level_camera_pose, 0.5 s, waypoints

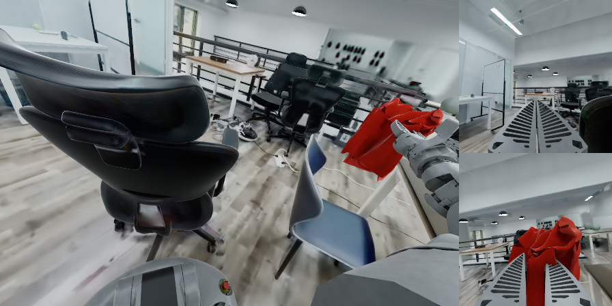R 617 140 571, 36 -9 93, 93 14 -34, 36. L -575 236 399, 11 -22 97, 99 0 -11, 0. Base. Head -22 35. Camera 1174, 10 53 84, 98 -19 0
R654535393536491593593514466036 L356559350511478597599500489000 B500500500 E500500

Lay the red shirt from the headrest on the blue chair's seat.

R657542392536491593593514466000 L357559350510477597600500490000
